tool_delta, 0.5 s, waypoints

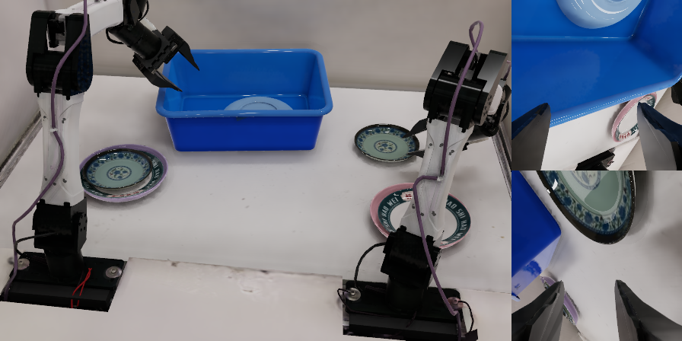R 341 815 1173, -42 65 63, 29 76 -59, 33. L -160 709 1283, 55 76 36, 67 -65 35, 61. Camera 891, 0 60 80, 100 0 0

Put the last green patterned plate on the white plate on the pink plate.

R516501506497508498501 L501500500500501500499
